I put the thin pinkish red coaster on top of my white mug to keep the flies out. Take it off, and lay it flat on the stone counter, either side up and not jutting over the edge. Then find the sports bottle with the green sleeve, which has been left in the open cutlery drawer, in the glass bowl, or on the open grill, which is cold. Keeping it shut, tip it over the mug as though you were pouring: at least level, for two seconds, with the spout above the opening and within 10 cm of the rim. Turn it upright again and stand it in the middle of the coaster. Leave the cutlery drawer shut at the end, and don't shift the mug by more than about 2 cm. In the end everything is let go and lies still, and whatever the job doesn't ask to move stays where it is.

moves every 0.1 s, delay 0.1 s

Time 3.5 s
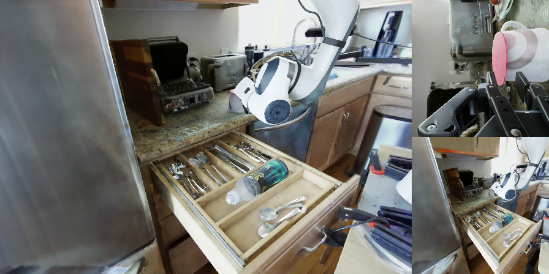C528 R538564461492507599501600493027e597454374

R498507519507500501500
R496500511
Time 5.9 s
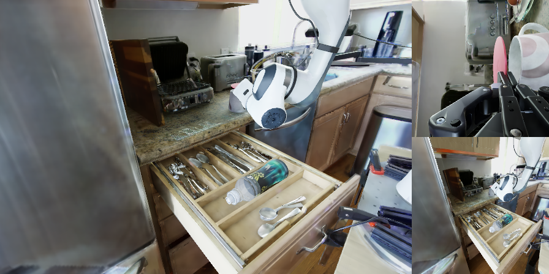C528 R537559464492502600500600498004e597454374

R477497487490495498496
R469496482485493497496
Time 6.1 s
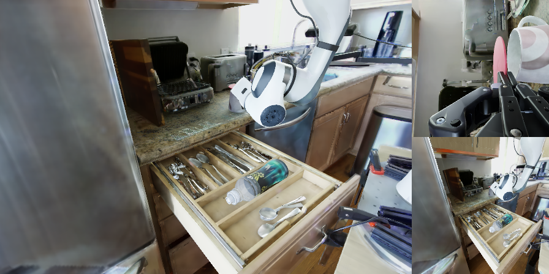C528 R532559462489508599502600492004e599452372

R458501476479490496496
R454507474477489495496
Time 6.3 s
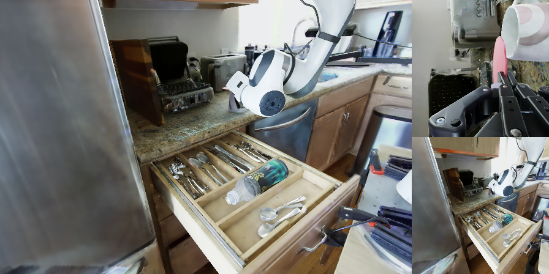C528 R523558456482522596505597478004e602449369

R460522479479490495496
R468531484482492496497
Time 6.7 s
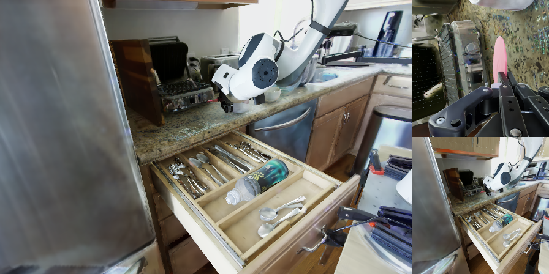C528 R511568449473546585514589456003e602450371

R494523497497499499497
R496517499
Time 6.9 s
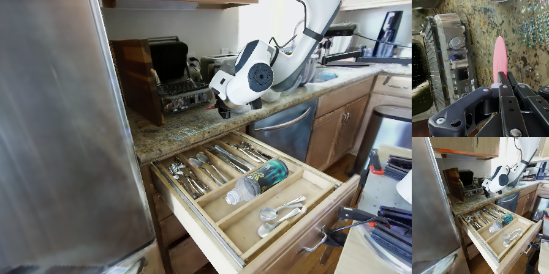C528 R508575448473550582516586452003e599453374

R499509501
R500507500
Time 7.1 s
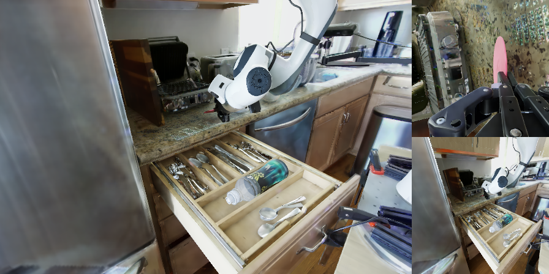C528 R508577448473550582516586452003e597455375

R499503500
hold
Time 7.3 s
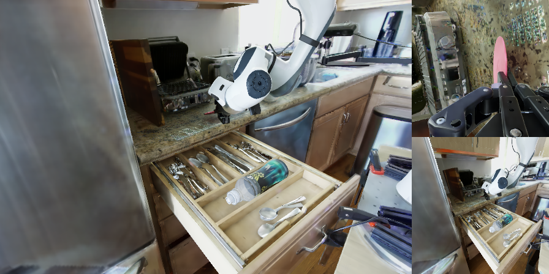C528 R508578448473550582516586452003e597455375

hold
hold
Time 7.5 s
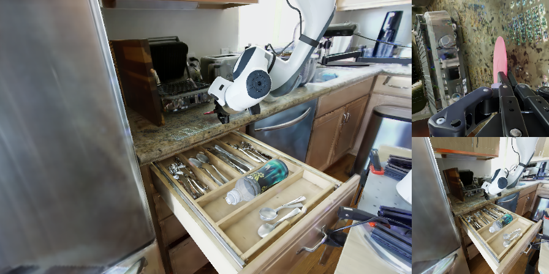C528 R508578448473550582516587452003e597455375

hold
hold
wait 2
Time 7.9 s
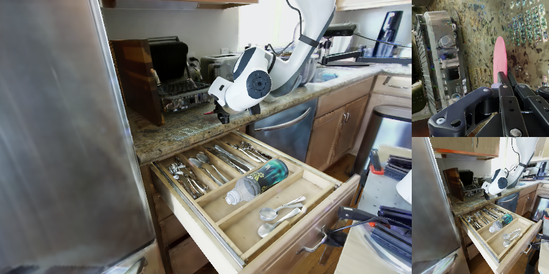C528 R508578448473550582516587452003e597455376

R500501500500499500527
R500502500500499500527
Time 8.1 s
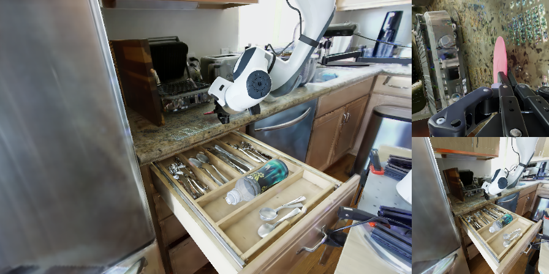C528 R508578448472550582516587453005e597455376

R502505497499500500525
R503506493499500500516
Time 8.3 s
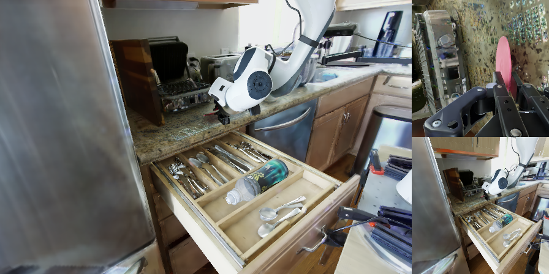C528 R508579448472550582516586452022e597455376

R506505482500500500508
R509502475
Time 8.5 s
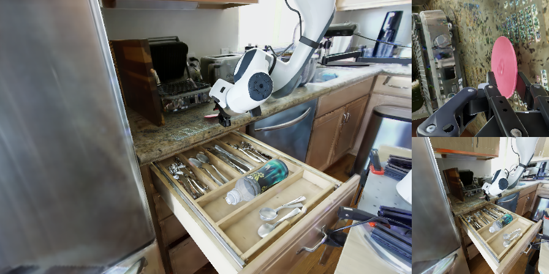C528 R509581445472551581516586452030e596455375

R511488470501500500510
R511476472500500500510
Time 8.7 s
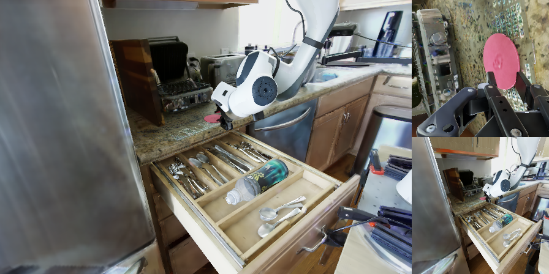C528 R510580438472550582516586452033e598453372

R510475475497501498516
R510485475494501495509
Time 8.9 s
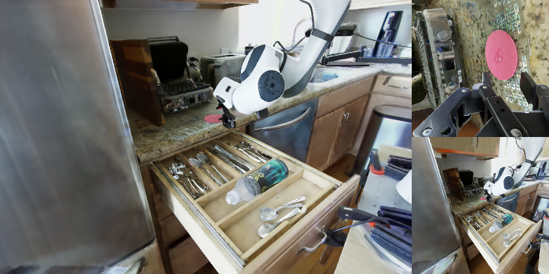C528 R512574433472551581516586451041e601449368

R509497469487500490518
R509503462482500486511
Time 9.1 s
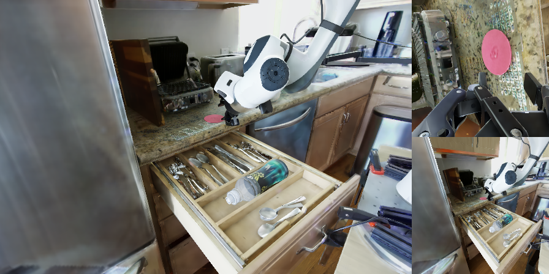C528 R514573427475559577521580445050e605446364

R509507461479501485517
R509512462479501484509
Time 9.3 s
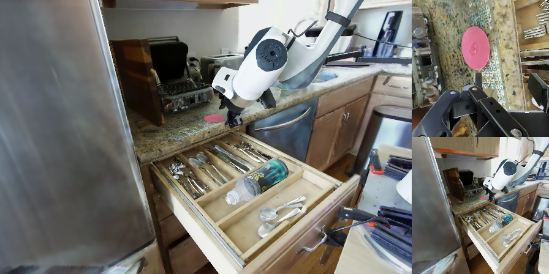C528 R515574419482572567529569433060e606445363

R513517457478498485514
R516515454477496486507
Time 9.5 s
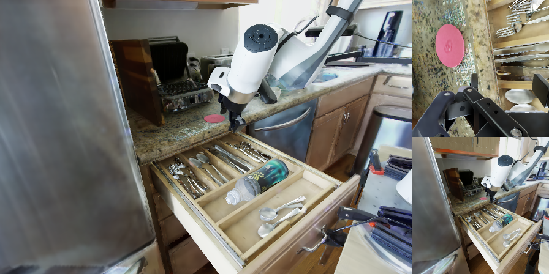C528 R517578410490584554536553424068e607445362

R522515449476494489510
R524514447476492491500
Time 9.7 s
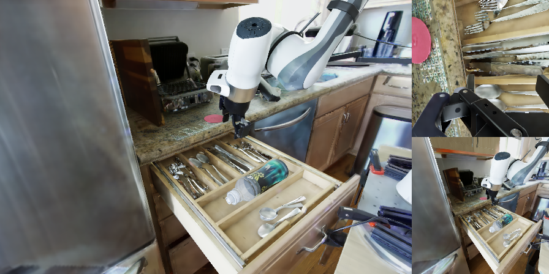C528 R520581402495590543542541419075e608444361

R526515446477491494500
R527514447478491495500
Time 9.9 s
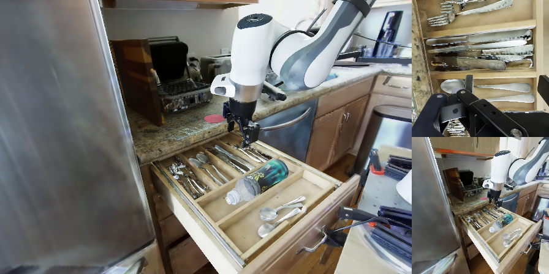C528 R526585388498597522550520416078e611443358

R524510455482492497500
R520508463485493499500
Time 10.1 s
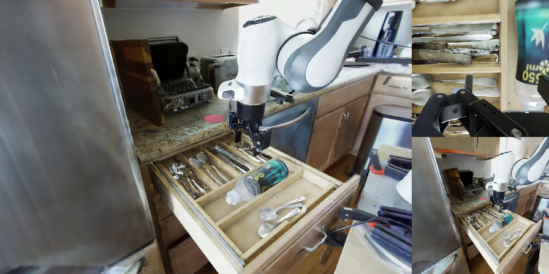C528 R530587380500599512554510417078e612442357

R514505476491495500500
R510504484494496500500
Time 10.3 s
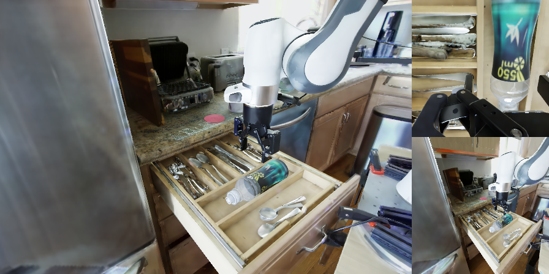C528 R534589372500600501559500419078e613441354

R504501494497498500500
R502500498
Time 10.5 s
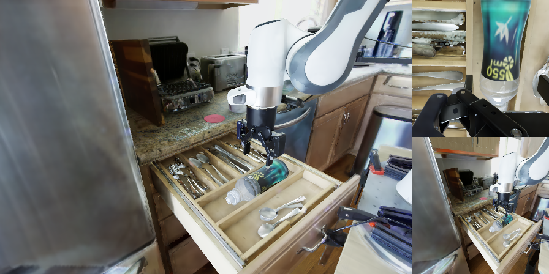C528 R535589370500600498560499420078e614441354

hold
hold
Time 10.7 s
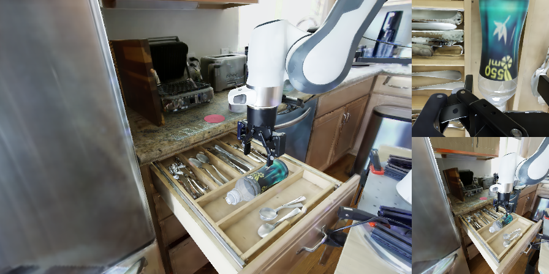C528 R535589371500600498560498420078e614441354

hold
R502507499
R503515499
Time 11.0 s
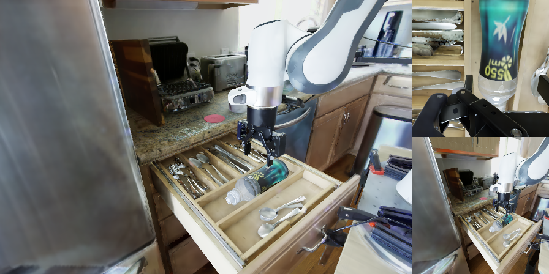C528 R535590371500600498560498420078e613441354

R502533499501499500500
R501545500
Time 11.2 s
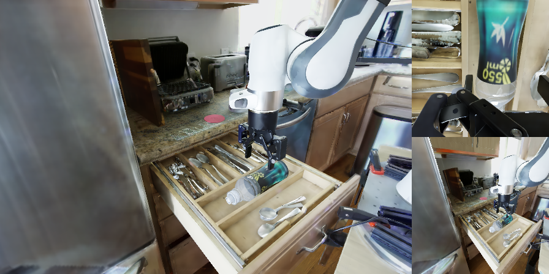C528 R536593370500600498560498420078e611442357

R500542499
R498531501
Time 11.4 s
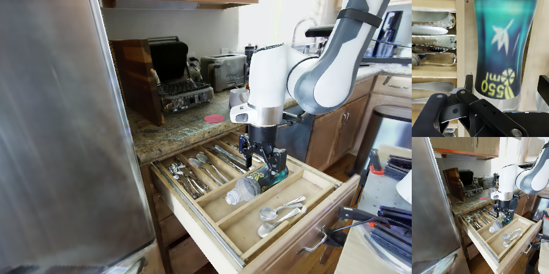C528 R537606370501600498561498421078e603447365

R497515502
R499511500
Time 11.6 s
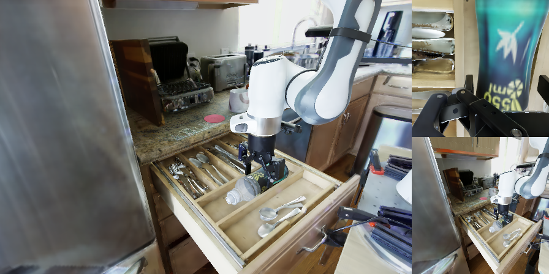C528 R536609370501600499561499421078e600450368

R500506501501500501460
R500503501501500501460
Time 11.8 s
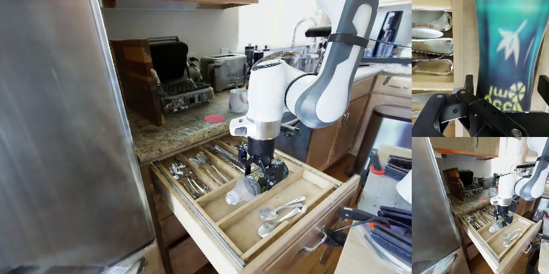C528 R536610370500600499561499421077e599451368

R500502499500500500460
R501503499499500500460
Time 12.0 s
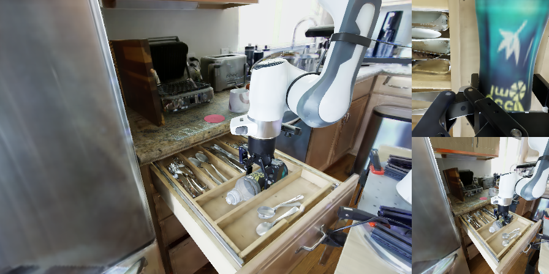C528 R536609370500600500561500421065e599450367

R501503498499500500460
R501503498499500500460
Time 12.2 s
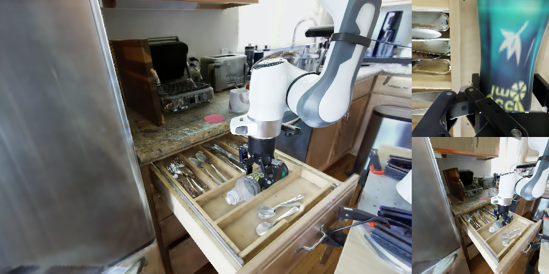C528 R536609370500600500561500421065e599450367

R501496499499500499460
R501488500
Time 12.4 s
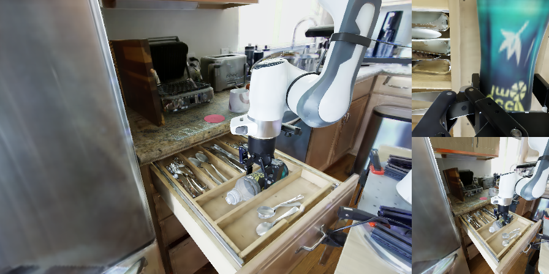C528 R536609370500600500561500420065e600450367

R504473510
R506463519
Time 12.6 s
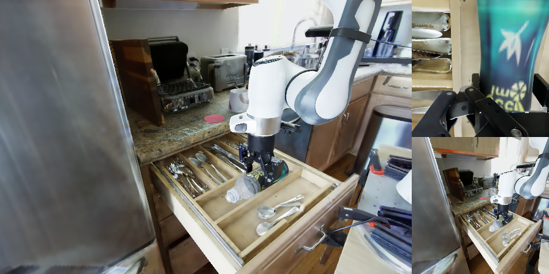C528 R536604372500600499561499420065e604447365

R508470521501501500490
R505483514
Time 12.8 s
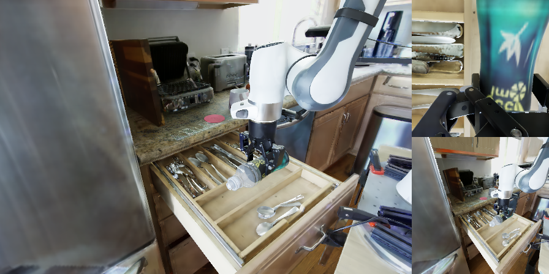C528 R538596377500600500560500420056e609444362

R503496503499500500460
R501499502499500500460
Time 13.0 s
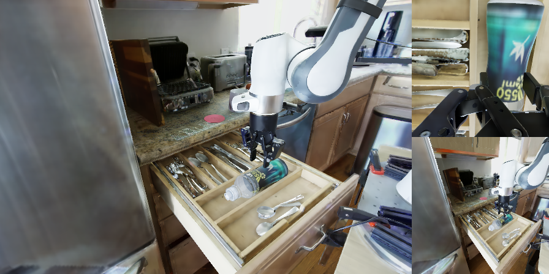C528 R538596378500600500560500420038e611443360

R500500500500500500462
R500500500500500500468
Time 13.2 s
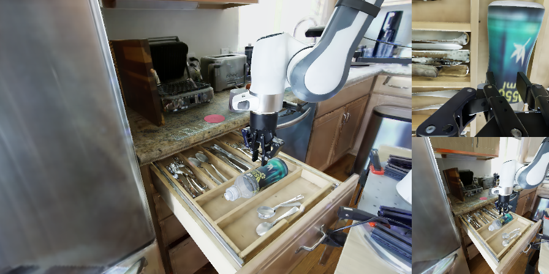C528 R538596378500600500560500420023e611443360

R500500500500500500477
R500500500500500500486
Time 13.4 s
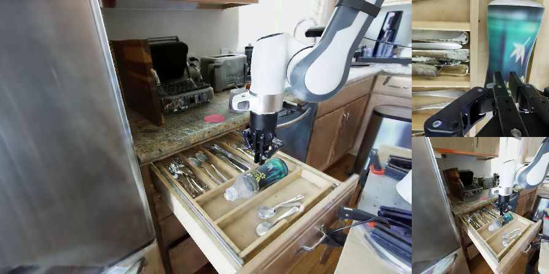C528 R538596378500600500560500420009e611443360

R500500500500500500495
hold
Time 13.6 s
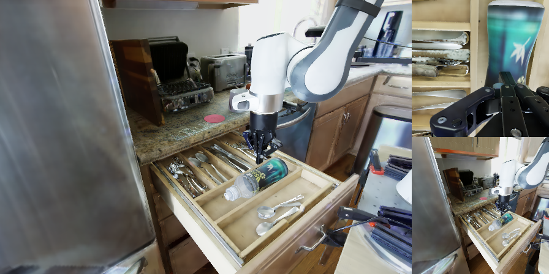C528 R538596378500600500560500420000e611443360

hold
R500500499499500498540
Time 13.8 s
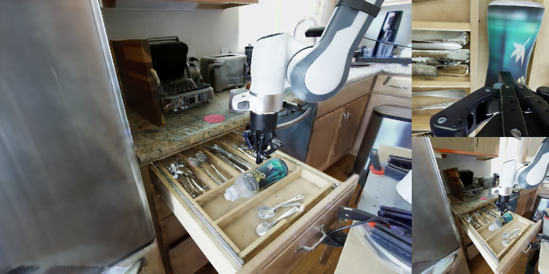C528 R538596378500600500560500420000e611443360

R499500499497500497540
R496501498494501493540
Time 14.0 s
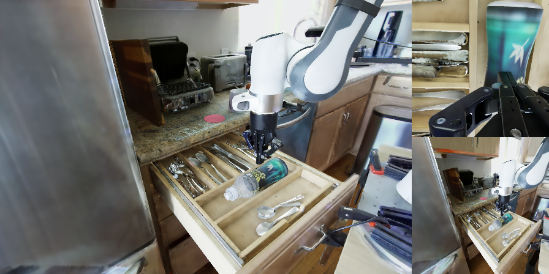C528 R538595378502600498560497420011e611443361

R496502498491501490540
R495502498490501488540
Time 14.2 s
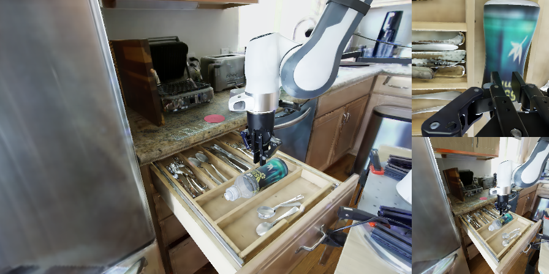C528 R538596377509599492559488420028e609445364

R495501498490501488539
R497501498492501490531
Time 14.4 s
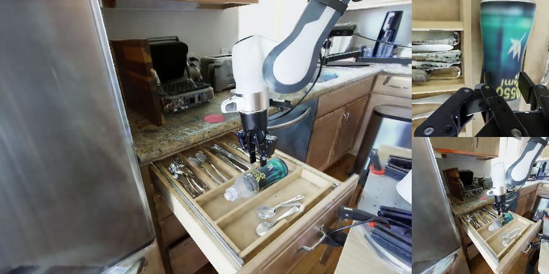C528 R537596377515598487557480420041e607446367

R497500499494501493523
R500500500497500497514
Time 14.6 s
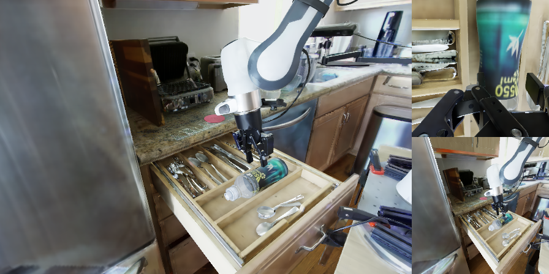C528 R536596377523595481554471421061e604449370

R500500499499500499506
hold
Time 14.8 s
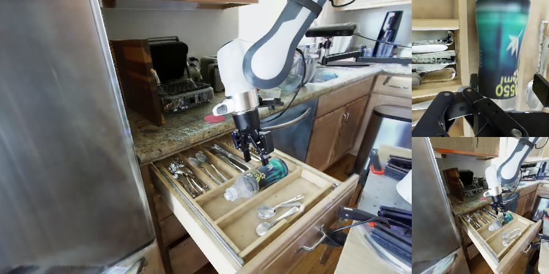C528 R536596377523595480554470422067e603449371

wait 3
R502508499
R504515498
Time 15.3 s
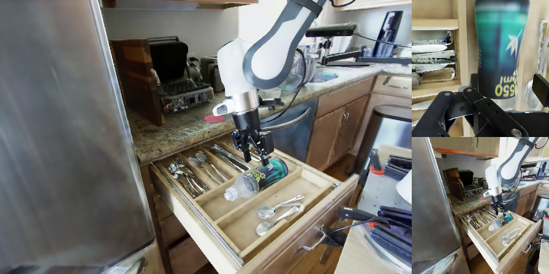C528 R537597377523595480554470421067e603450372

R506526497
R507531497
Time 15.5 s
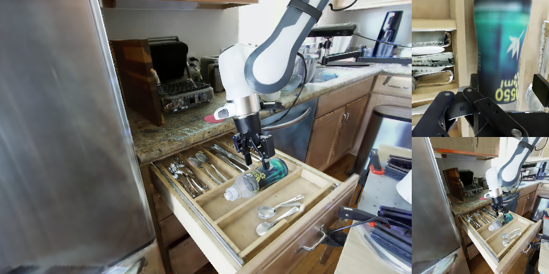C528 R538602376523595479554470422067e601452374

R505526497
R504518498
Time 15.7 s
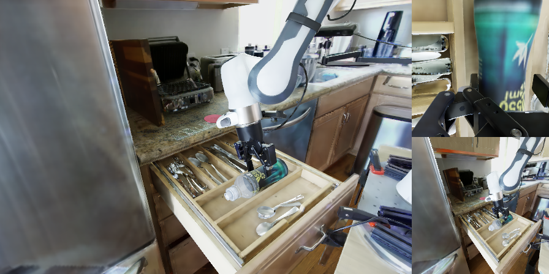C528 R539606375523595479554469422067e599453375

R502510500
R501509501
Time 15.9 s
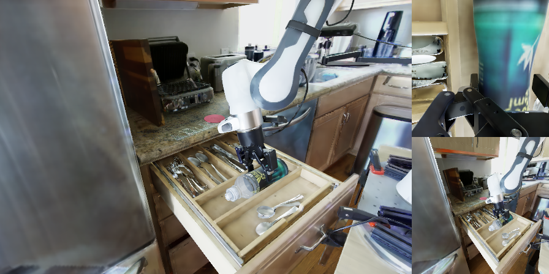C528 R540609374524595479554470422067e598455377

R500505502
R499501502
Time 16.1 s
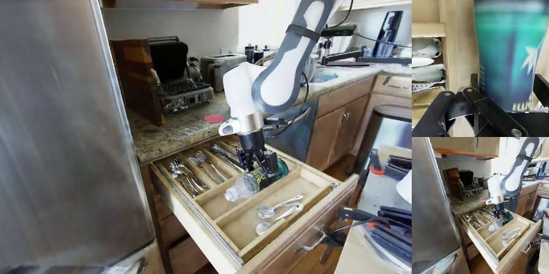C528 R540611374524595479554469422067e597455377

R499500503500500500460
R498500502500500500460
